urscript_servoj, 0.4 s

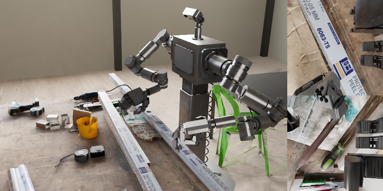R joints -43 87 -15 -105 -38 91 59, 374 -146 51, 18 -29 -94, -97 10 -22, 32, tips -59 -69 134, -66 -109 131, -42 -127 131, -6 -90 63. L joints -30 -70 -155 134 -125 -51 -105, 263 440 92, -14 -4 -99, 99 4 -14, 62, tips -58 76 133, -68 144 127, -48 173 130, -11 105 32. Camera 943 1678 861, -32 -88 -34, -94 34 0
servoj([-0.7536, 1.5098, -0.2613, -1.8371, -0.6658, 1.5800, 1.0328]) # right
rq_move(188) # right
set_thumb([-0.059, -0.069, 0.134]) # right
set_index([-0.066, -0.109, 0.131]) # right
set_middle([-0.042, -0.127, 0.131]) # right
set_ring([-0.006, -0.090, 0.063]) # right
servoj([-0.5173, -1.2283, -2.7127, 2.3393, -2.1847, -0.8877, -1.8341]) # left
rq_move(132) # left
set_thumb([-0.058, 0.076, 0.133]) # left
set_index([-0.068, 0.144, 0.127]) # left
set_middle([-0.048, 0.173, 0.130]) # left
set_ring([-0.011, 0.105, 0.032]) # left

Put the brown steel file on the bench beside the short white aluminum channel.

servoj([-0.7547, 1.5246, -0.2568, -1.8168, -0.6598, 1.5748, 1.0235]) # right
rq_move(185) # right
set_thumb([-0.059, -0.069, 0.135]) # right
set_index([-0.066, -0.108, 0.131]) # right
set_middle([-0.042, -0.126, 0.130]) # right
rq_move(126) # left
set_thumb([-0.059, 0.077, 0.133]) # left
set_index([-0.068, 0.143, 0.127]) # left
set_middle([-0.047, 0.172, 0.130]) # left
